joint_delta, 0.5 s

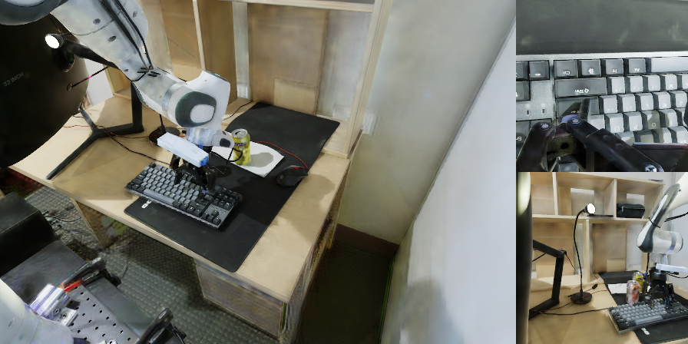R joints 4 27 0 -120 11 126 -9, 474 68 47, -37 12 -92, -3 99 14, 88. Camera 83 -451 629, 64 44 -64, 56 -83 -1

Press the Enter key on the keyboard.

R490489506485485501494500
